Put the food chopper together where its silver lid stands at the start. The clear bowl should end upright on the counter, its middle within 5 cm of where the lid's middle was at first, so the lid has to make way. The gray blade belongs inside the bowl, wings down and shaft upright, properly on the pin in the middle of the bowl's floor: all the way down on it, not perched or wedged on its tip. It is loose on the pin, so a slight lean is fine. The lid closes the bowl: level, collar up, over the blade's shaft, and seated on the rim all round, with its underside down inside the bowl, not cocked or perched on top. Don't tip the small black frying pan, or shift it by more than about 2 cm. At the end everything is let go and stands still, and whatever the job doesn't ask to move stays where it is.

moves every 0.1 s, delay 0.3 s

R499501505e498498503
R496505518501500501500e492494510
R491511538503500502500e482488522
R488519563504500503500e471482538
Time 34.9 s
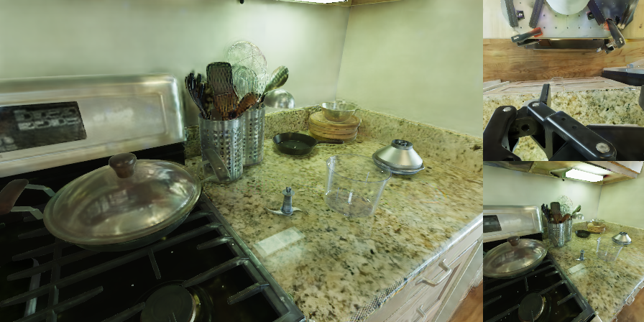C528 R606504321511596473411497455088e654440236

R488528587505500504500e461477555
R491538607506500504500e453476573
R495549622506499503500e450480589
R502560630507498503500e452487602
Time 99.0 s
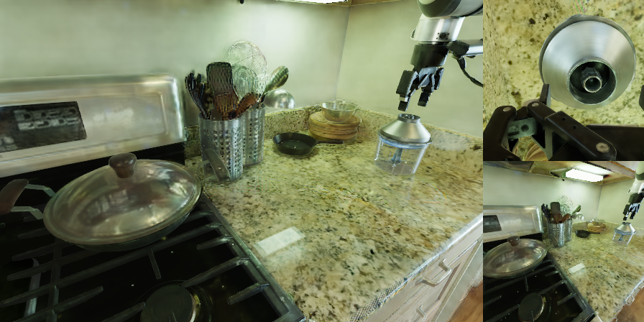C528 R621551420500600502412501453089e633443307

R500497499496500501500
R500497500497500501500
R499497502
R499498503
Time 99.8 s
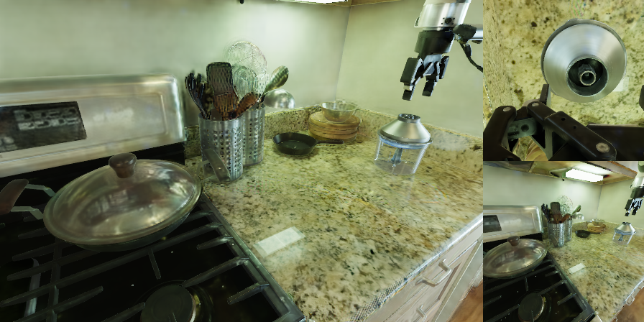C528 R621545419500600500412500453089e633442305

hold
hold
hold
hold
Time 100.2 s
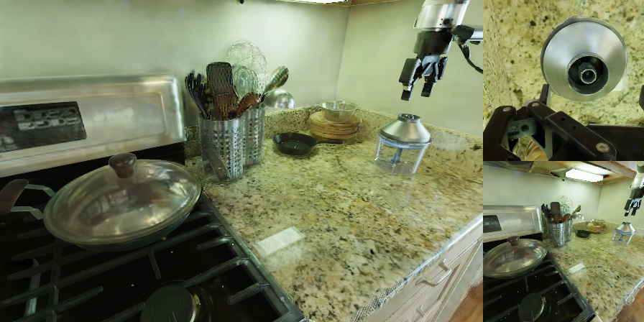C528 R621546420500600500411500454089e633442306

hold
hold
hold
hold
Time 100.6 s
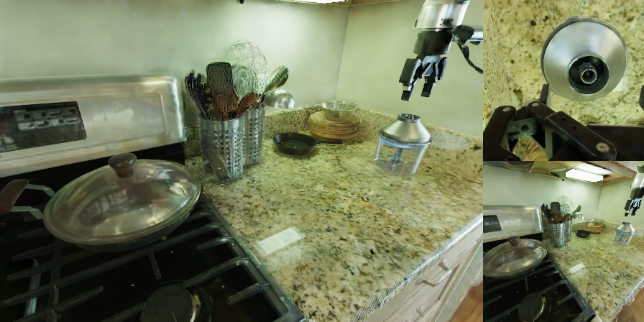C528 R621546420500600500412500453089e634442306

hold
hold
hold
hold
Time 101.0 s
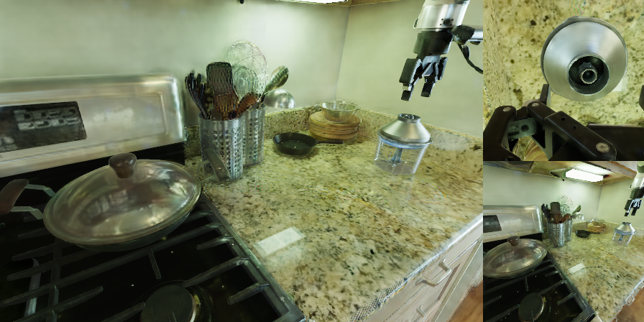C528 R621546420500600500412500453089e634442306

hold
hold
hold
hold
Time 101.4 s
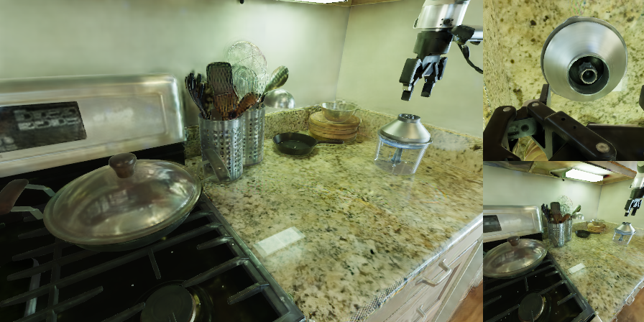C528 R621546420500600500412500453089e634442306

done
